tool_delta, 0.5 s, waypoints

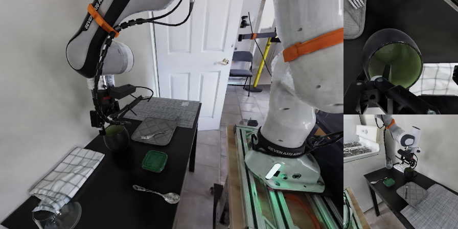R -267 346 442, -3 98 -21, -15 -21 -97, 84. Camera 479, -2 54 84, 100 4 0

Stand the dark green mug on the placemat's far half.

R497503525500500500457
